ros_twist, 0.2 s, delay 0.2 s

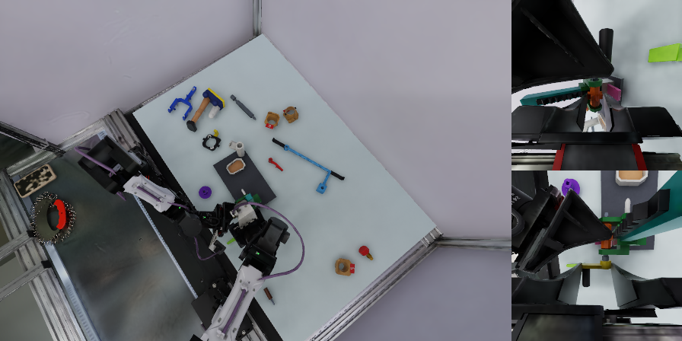R 210 -117 81, 1 70 -71, 100 -6 -5, 60. L 219 -61 75, 77 -55 -34, -38 3 -92, 31. Camera 217 -169 955, 15 21 -97, 81 -59 0

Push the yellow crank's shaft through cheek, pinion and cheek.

right_twist: {linear: {x: 0.000, y: 0.000, z: 0.000}, angular: {x: 0.00, y: 0.00, z: 0.00}}
right_gripper: {position: 0.048}
left_twist: {linear: {x: 0.000, y: 0.000, z: 0.000}, angular: {x: -0.02, y: -0.03, z: 0.00}}
left_gripper: {position: 0.043}
